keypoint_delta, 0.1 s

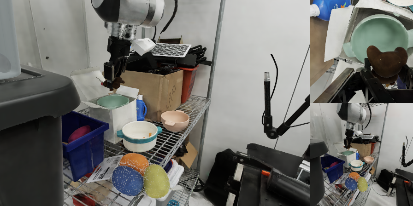R -146 169 625, -23 96 15, -23 10 -97, 45. Camera 372, 1 36 93, 100 -3 0

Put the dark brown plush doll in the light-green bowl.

R499534502494502476505497524
